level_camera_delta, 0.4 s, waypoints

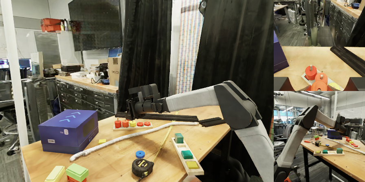R -44 312 722, -66 31 68, 72 1 70, 32. Camera 393, -1 23 97, 100 2 0

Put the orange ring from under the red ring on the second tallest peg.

R502506506500501499487
